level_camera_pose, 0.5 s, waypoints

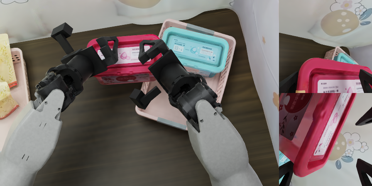R 34 1005 383, -40 59 70, -50 -78 38, 90. L -94 1029 414, 40 57 72, 76 -65 9, 90. Camera 1257, 0 96 28, 100 0 0
R509751346460559570450422538090 L477757353540557572576435509090

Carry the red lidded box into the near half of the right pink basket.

R520750338468554578461417541089 L500754345557557559572431497089
